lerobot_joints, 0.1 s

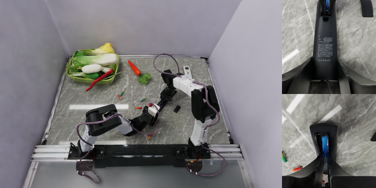R joints 20 110 77 -52 3 61, 325 -162 38, 10 -1 -99, -65 -76 -6, 9. L joints -67 116 42 50 -26 -10, 240 -88 18, 73 -59 -34, -63 -78 0, 47. Camera -181 20 953, 52 -3 -85, -1 -100 2
{"right_j1.pos": 19.6, "right_j2.pos": 110.1, "right_j3.pos": 76.6, "right_j4.pos": -52.2, "right_j5.pos": 2.8, "right_j6.pos": 61.1, "right_grip.pos": 11, "left_j1.pos": -67.3, "left_j2.pos": 115.5, "left_j3.pos": 42.3, "left_j4.pos": 50.4, "left_j5.pos": -26.4, "left_j6.pos": -10.1, "left_grip.pos": 53}

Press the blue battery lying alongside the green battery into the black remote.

{"right_j1.pos": 19.1, "right_j2.pos": 116.0, "right_j3.pos": 86.0, "right_j4.pos": -62.7, "right_j5.pos": 0.1, "right_j6.pos": 58.6, "right_grip.pos": 0, "left_j1.pos": -67.3, "left_j2.pos": 115.5, "left_j3.pos": 42.3, "left_j4.pos": 50.4, "left_j5.pos": -26.4, "left_j6.pos": -10.1, "left_grip.pos": 2}
